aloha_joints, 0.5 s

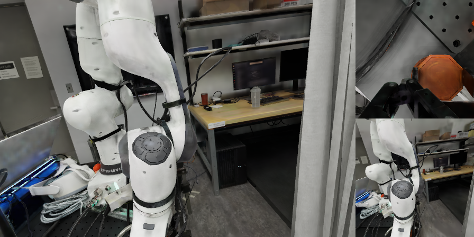R joints -13 13 -31 -166 20 160 -20, 156 -200 25, -19 20 -96, 70 71 1, 62. Camera 306 -537 478, -12 95 -29, 99 9 -14
[-0.233, 0.226, -0.543, -2.890, 0.346, 2.788, -0.342, 0.71]

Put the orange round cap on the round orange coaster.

[-0.260, 0.273, -0.521, -2.864, 0.382, 2.805, -0.387, 0.26]
